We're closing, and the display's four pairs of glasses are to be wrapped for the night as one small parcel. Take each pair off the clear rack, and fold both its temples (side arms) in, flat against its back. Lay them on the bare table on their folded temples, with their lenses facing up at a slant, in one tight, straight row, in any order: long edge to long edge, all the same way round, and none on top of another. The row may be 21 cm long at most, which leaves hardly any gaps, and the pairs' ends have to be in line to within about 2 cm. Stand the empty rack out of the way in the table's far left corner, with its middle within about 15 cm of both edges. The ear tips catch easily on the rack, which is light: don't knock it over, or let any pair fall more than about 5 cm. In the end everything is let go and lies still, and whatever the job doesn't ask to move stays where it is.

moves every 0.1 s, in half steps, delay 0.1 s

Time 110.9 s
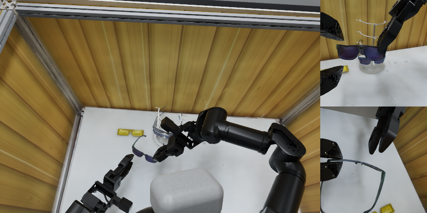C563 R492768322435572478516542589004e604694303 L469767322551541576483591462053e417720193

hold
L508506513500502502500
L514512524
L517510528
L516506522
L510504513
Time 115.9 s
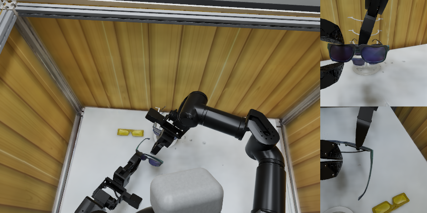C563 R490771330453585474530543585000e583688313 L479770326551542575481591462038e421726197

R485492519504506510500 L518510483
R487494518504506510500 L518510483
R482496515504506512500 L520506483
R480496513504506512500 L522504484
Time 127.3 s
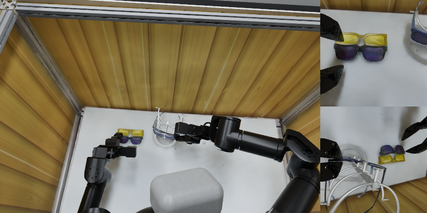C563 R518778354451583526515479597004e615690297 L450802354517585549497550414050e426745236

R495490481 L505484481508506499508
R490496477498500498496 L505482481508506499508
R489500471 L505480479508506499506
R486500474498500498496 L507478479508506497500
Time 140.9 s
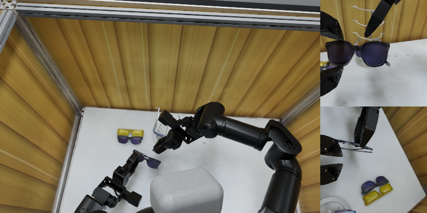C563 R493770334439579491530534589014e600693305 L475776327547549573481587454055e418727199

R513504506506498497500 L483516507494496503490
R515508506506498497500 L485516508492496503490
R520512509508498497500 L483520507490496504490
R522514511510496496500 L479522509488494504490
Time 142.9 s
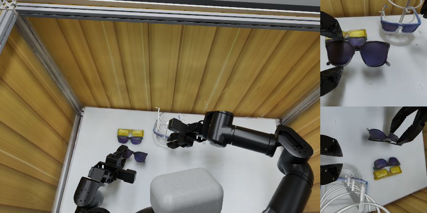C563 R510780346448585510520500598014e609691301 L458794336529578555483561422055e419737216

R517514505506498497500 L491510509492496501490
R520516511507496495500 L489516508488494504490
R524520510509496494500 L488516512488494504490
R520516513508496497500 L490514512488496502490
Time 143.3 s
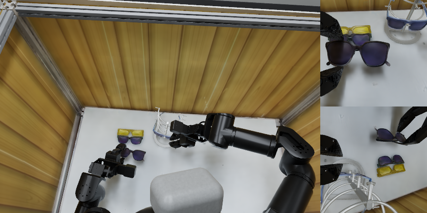C563 R513783348450585514517494598014e610691300 L456796338526582550485555418055e420739221

R522514511507496495500 L488512512490496502490
R520516509505498495500 L490510512490496504490
R518512509506498497500 L491512507490496504490
R516512512506498497500 L493510509492496503490
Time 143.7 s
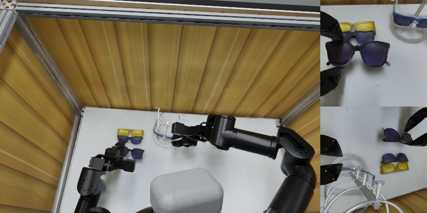C563 R516785350451586517514489598014e611692299 L454799340523586545486548414055e421741226

R516514510505498495500 L491510507492496503490
R513512508506498497500 L493508507492496501490
R509508507504498497500 L493508507492496501490
R511508506504498497500 L495508505494498501490
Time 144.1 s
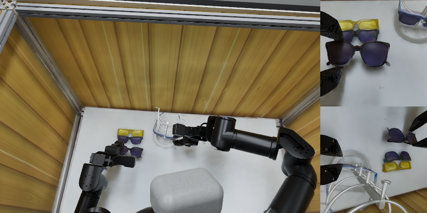C563 R517787352452586519512484598014e611692299 L452800341520589541488543411055e421743230

R511510506 L497506505496498503490
R511508506504498497500 L494506503494498503490
R513508506 L496506503494498501490
R511508504502500498500 L495506505494498501490
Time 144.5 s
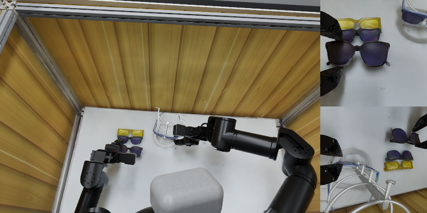C563 R519788353453586521510482598014e612692299 L451801342519591538489540409055e422743233

R509508507504500497500 L496508503
R509508507 L497506505496498501490
R509508505502498498500 L496506503
R509508505 L496504503496498501490
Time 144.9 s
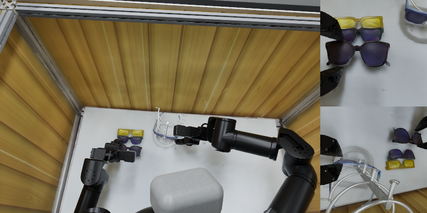C563 R520789354454586523509479597014e612692299 L450802343518592535490537408055e422744235

R509508505502500498500 L496506501494498503490
R507506507504500497500 L496506503
R507506507 L499504504496498501490
R505506503 L498504500
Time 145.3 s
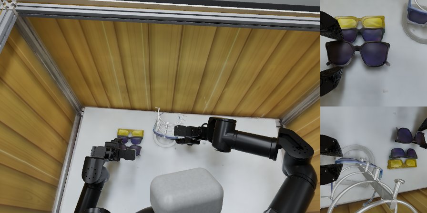C563 R521790356455586524508478597014e612692299 L450803344516593533490535407055e423744237

R502504502
hold
R502504498
R504504499
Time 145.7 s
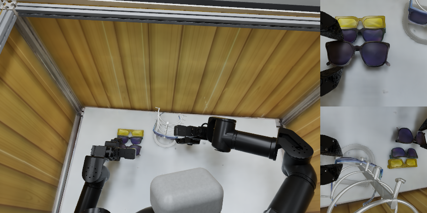C563 R521790356455586524508477597014e611692299 L449803344516593532491534406055e423744238

R504504499
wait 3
R496510503 L500510502
R493520505500498500500 L501516504500500502490
R489524506 L501516508
R494516503 L503508508
R494510501 L501510508502498502490
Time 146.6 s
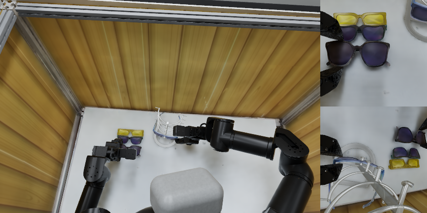C563 R520793357455586524507477597014e609694300 L449806344515594532491534406055e424744238

R492510503 L501514508
R490512504 L503516508
R494510503 L499510508
R496510503 L501502508
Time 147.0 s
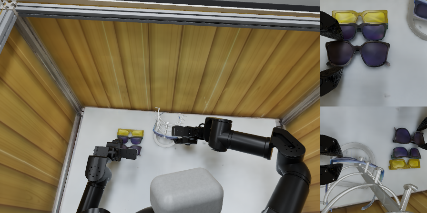C563 R519795357455586523507478597014e608695301 L449809345514593533492534406055e424745239

R494510503 L502498510
R492512503 L502498510
R492510503 L502498510
R496506501500500500486 L503500506502502502514
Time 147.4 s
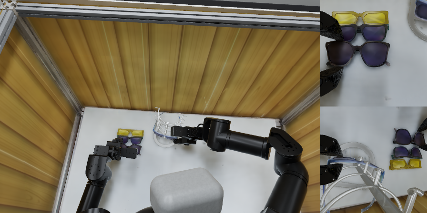C563 R518797358455586523507478597014e606696301 L449809346514593533492534406055e425745240

R498500500500500502486 L503498504502502502510
R500500500500500502491 L502498502500500500507
R502500502500500500495
R502500502500500500495
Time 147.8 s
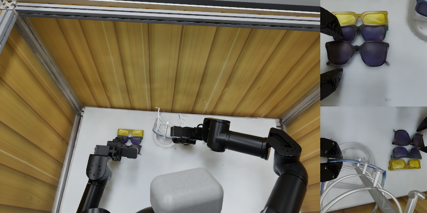C563 R517798358454586523507478597006e606697301 L450809347514593533491534406064e425745240

R500500502500500500495
R500498502
R500492498 L498490498
R497484496 L497480494
R497480496 L494476491
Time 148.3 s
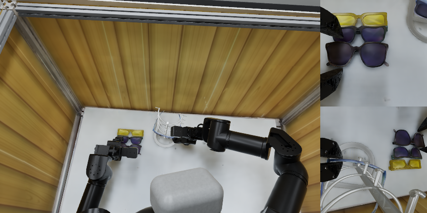C563 R518797358454586523507478597006e606696301 L450808347514593533491534407064e425745240

R498478498 L494478489
R498484500 L495488493
R498492502 L495496497
R498496502 L495502497
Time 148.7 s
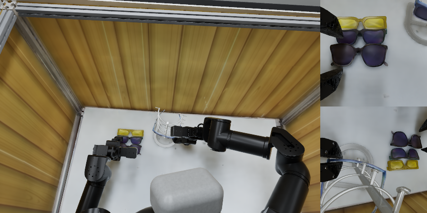C563 R517795357454586523507478597006e607695301 L449804346514593533491535407064e424745239

R498496502 L497502496
L497502496
R498496502
hold
hold
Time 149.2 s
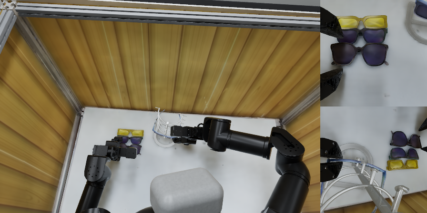C563 R517794357454586523507478597006e607695301 L449804345514593533491534407064e424745238

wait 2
R501496492489502508495 L501494496504502499500
R499490484478504516495 L503490491506502499500
R501488484472506517495 L504486487508504497500
R499488478472504515495 L506482485508504497500
R496492486483502509495 L500488490
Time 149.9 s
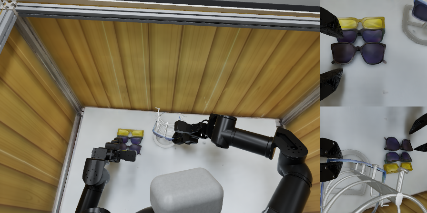C563 R516792353447584511511494599006e609695300 L450802343516592537490538408064e423744235

R496496486488498504495 L505488491506504499500
R490496475486494504495 L504482489510504498500
R486492474485494504495 L505480483510504496500
R489494483490496504495 L504488487506504497500
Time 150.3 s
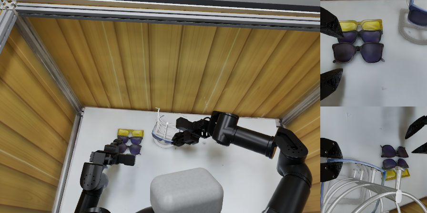C563 R515791349443582501509505599006e609695300 L450799341518590541489543410064e421743230

R490496485 L502486489508504499500
R488500478498498500495 L506482489510504498500
R485500470496496501495 L508482485510504496500
R485502472 L508482487510506496500
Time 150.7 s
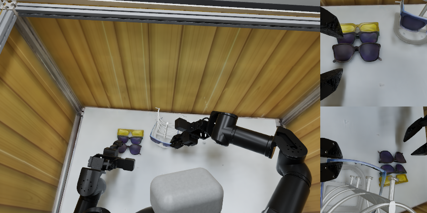C563 R513790345442582497507509599006e608695300 L452796339521587545487548413064e420741225

R485502470498496502495 L506482485510506498500
R486504466498494502495 L506480485510504498500
R489504469 L508482485508504497500
R487502472496500501495 L510482486510504496496
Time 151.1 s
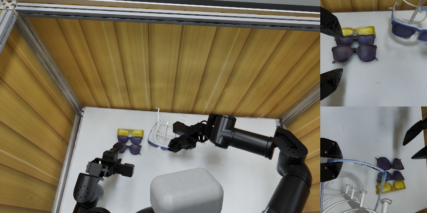C563 R510789340442581495504509599006e609695300 L453792336524583550486554417064e419738219

R487500470 L510480486512506496500
R485498472 L510480484512506496500
R483496472498502502495 L508478485512506498500
R483496472 L510478484512506496500
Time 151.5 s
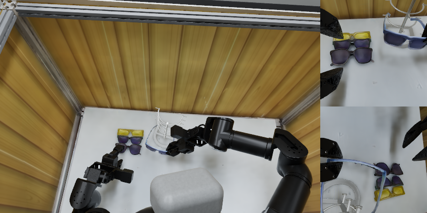C563 R508789335441581494505511599006e609695300 L455788334528578556484561422061e418735213

R488498476 L510484486510504496500
R487492480496504501495 L508484489510504498500
R487490484494508501495 L514478488514506496500
R485486482492506501495 L514476486514506496500
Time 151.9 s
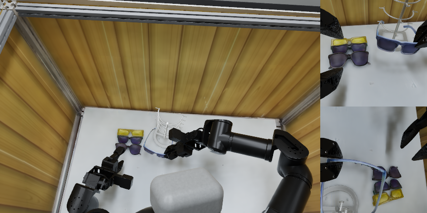C563 R505788331441580495508513599006e609696299 L457784331532573561483568428060e417732207

R487486482492506499495 L514480484512506496500
R486486486492506499495 L514480486514506496500
R482480487492504501495 L512480486512506496500
R482478489490504504495 L512482488512506496500
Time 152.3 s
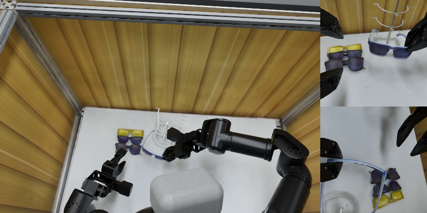C563 R503785328441580493513519597006e609696300 L460779329537566566482575436060e416728202

R482474489490504504495 L513480490512506496500
R482476489488504502495 L512484488512506496500
R482476489490504502495 L515482490512506496500
R485480494492504501495 L511486490510504498500
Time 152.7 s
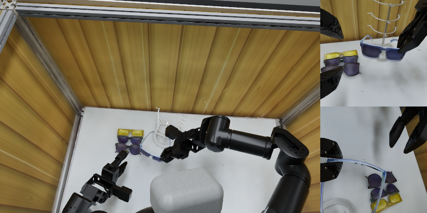C563 R500780326439578488516527595006e608695301 L463775327542559570482580443060e416725199

R487480494492502501495 L511486492510504498500
R485476494490500504495 L513486492510504496500
R483474495490500504495 L513484492510504496500
R483474497490502504495 L513484492510504496500
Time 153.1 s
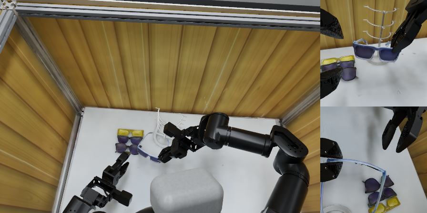C563 R498776324438577484517533593006e607694302 L465772325545553572482584450060e416722196

R483474495490502504495e490504504 L513484492512506496500
R485474496490502504495 L513484492512506496500
R485482496492502503495 L507494493506502499500
R491492497 L503498495502502500500
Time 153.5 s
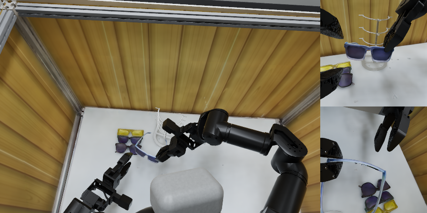C563 R495771323436574480517539590006e605694303 L468769324548546574482588457060e416721194

R493494497496500501495 L506494497502502498500
R493494497 L506494499504502497500
R494492499 L504496497
R494492499498500502495 L504498497502500500500
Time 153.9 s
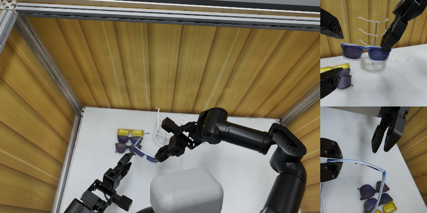C563 R494770322435573479517541589006e604694303 L468768323550544575482589458060e416720194

R494492499496500503495 L504498497504502499500
R494492499 L506494497
R494492501 L504498497
R494492499496500501495 L504496497504502499500
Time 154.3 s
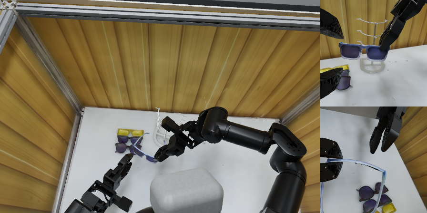C563 R493768322435572477517543589006e604693303 L469767323550543575483590460060e416720193

R494494499
R496498501
hold
hold
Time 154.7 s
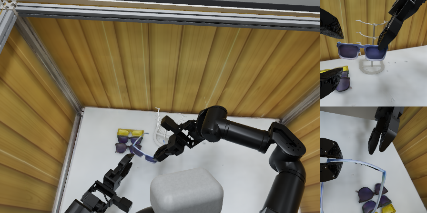C563 R492767322435572476517545588006e604693304 L469766323551542575482591462060e416720194

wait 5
L508504515498502502493
L516506526497502505493
L519502529499504506494
L518500523499504504500
L508500515
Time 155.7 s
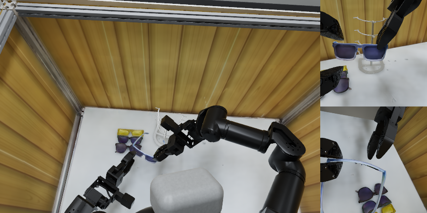C563 R492767322435572476517545588006e603693304 L472768326551545573479589460054e416723197

L508500511
L508504511
L508504513
L508504511
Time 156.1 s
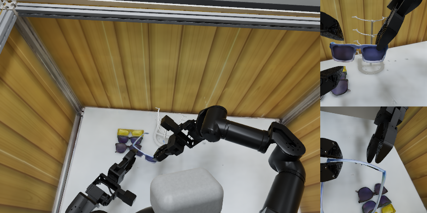C563 R492767322435572476517545588006e603693304 L473768329551545573478589460054e416726200

L508506511
L508506511
L506502509
L503500506500500502477
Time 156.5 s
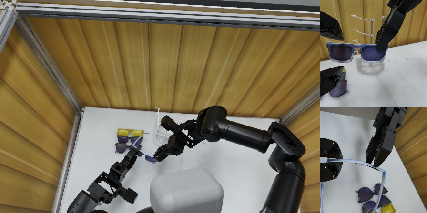C563 R492767322435572476517545588006e603693304 L475770330551545573478589460054e416727202

L500500502500500502477
L502498502500500500481
L500498502500500500491
L500498502500500500491
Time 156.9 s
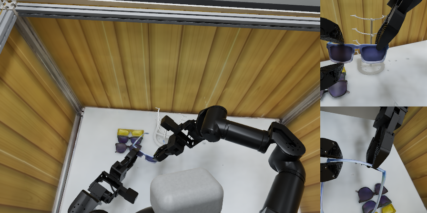C563 R492767322435572476517545588006e603693304 L475770331551546573477589460040e416728202

L500498500500500500491
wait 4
R500500500500500500514
R500500500500500500507
R500500500500500500505
hold
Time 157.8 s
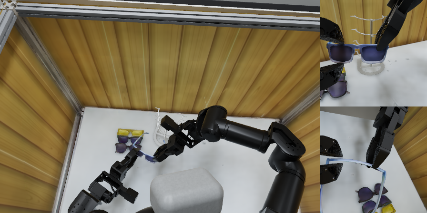C563 R492767322435572476517545588012e603693304 L475769331551546573477589460040e416728202

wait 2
R507494503 L494508499
R513488506 L489516498
R522488513504502489500 L486516498
R527494514509504478500 L484512499
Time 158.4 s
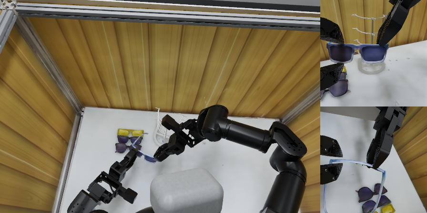C563 R494766323435573477518544588012e603692304 L473771331551546573477589461040e416727202

R520494513510504472495 L484506499
R520498511511504468495 L484504499
R518502513511504468495 L486498500
R518506513511504468500 L486494502
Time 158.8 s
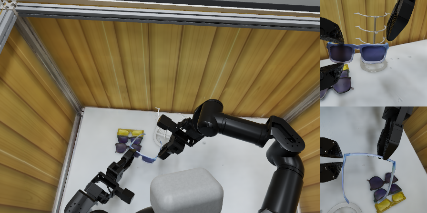C563 R499766325451586484529533590006e599687308 L470772331551546573477589460040e414726202

R510516511507504479495 L494488501
R503522504504502487500 L500482502
R499522504501502494500 L510482498
R490518502 L514486496
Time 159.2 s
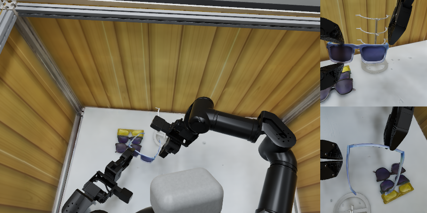C563 R500769327463592489535525590000e592684311 L470769331551546573477589460040e414726202

R485512508 L521494491
R481506509 L524498488
R479500507 L526500488
R481500505 L525502490
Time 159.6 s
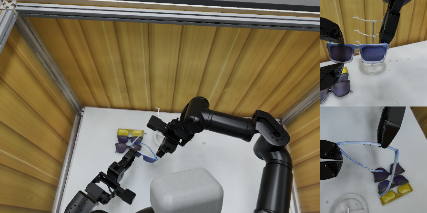C563 R496770328463592489535525590000e588685312 L473768330551546573477589461040e415726201

R479498505 L523502490
R478498503 L525502490
R481494509503500504500 L522506488
R486490516503502508500 L520510487
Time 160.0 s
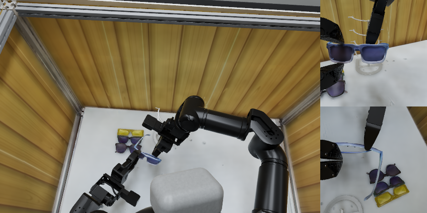C563 R492770329463592489535525590000e584685313 L477768328551546573476589461040e418726200

R487488520504504510500 L518512485
R489488518504504512500 L520514485
R486490516504502512500 L520514485
R488492516504502512500 L520512485
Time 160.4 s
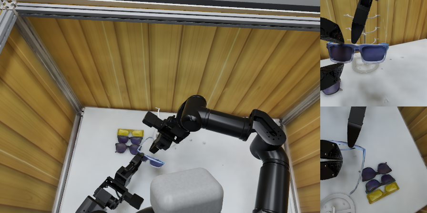C563 R488767333456589493535525590000e586686312 L480771325551546573476589461040e420726198

R484494515504504512500 L522510484
R484496513504504510500 L524506486
R480498511504504510500 L526502486
R480498511504504512500 L524500488
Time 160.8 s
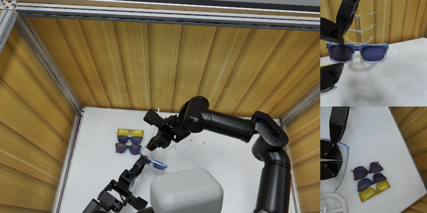C563 R484766336449586496535525590000e588688311 L484772322551546573476589460040e423726196

R481504509504504512500 L525496490
R483508507504502510500 L525492490
R488518500 L519484495
R493524497 L514480500
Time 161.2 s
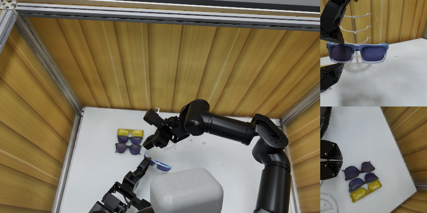C563 R480766338443582500535525590000e589691310 L489772321551546573476589460040e425726194

R505522491 L499480508
R514518488 L490484512
R522510488 L480490513
R526508488 L478496514
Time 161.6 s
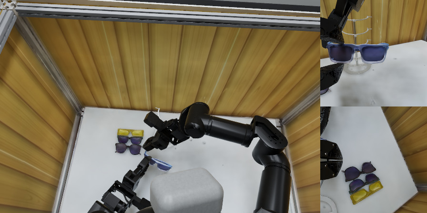C563 R481769336442581500535525590000e591693310 L488769321551546572477589460040e425727195

R527508481 L475496518e476500516
R525508478 L477496518
R523504476 L478498518
R522502474 L478500518
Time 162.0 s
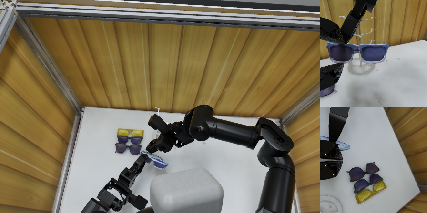C563 R485769333442582500535525590000e595693308 L484768324551546573477589460040e421726197

R520500487 L483502511
R516498501 L486506504
R517496507 L490508500
R518492509 L489510498
